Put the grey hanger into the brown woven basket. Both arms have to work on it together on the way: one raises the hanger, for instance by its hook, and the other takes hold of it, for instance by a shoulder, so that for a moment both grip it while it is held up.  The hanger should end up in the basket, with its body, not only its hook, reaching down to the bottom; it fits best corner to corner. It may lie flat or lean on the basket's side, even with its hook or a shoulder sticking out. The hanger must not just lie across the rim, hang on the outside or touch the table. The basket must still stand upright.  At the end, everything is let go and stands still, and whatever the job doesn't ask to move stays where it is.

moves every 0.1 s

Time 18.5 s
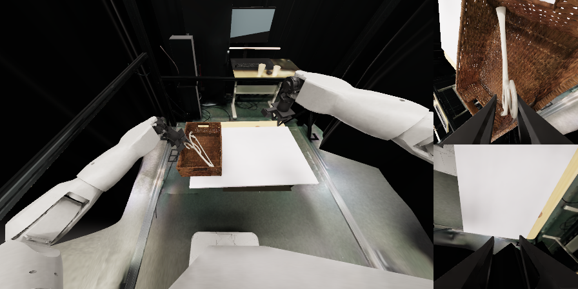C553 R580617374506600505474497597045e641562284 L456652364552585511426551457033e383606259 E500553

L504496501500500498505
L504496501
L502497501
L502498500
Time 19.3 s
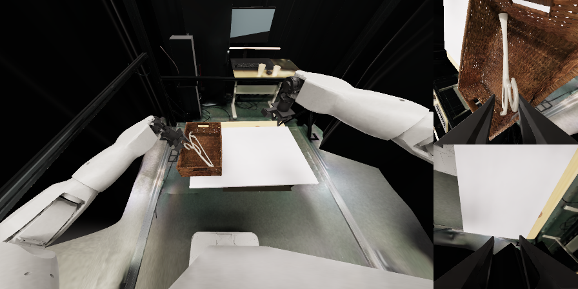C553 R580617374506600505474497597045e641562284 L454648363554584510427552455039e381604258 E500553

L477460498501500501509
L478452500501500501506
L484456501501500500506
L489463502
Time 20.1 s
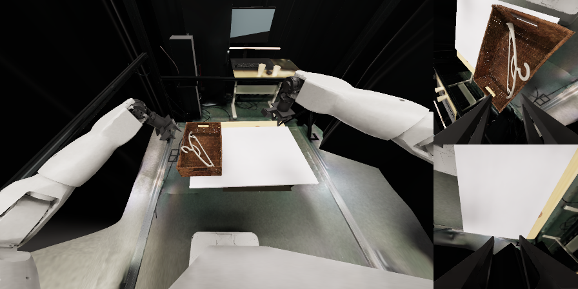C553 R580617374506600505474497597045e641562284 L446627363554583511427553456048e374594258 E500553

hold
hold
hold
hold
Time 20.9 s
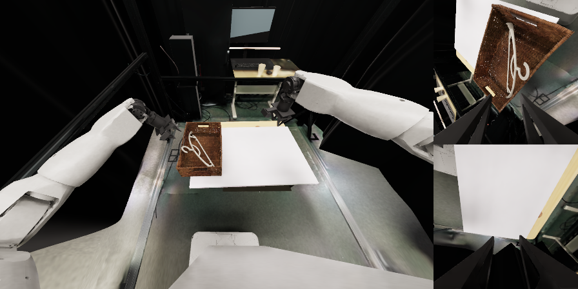C553 R580617374506600505474497597045e641562284 L446627363554584511427552456048e374594258 E500553

hold
hold
hold
hold
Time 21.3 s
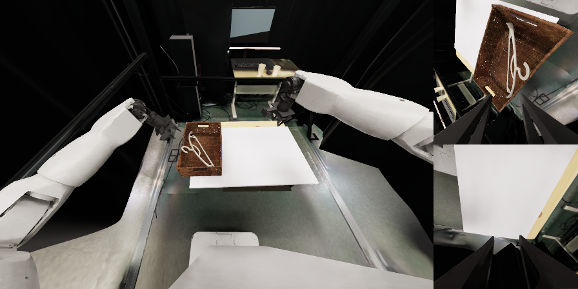C553 R580617374506600505474497597045e641562284 L446627363554584511427552456048e374594258 E500553

hold
hold
hold
hold
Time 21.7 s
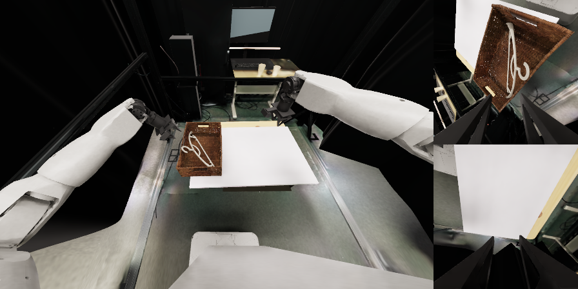C553 R580617374506600505474497597045e641562284 L446627363554584511427552456048e374594258 E500553

done
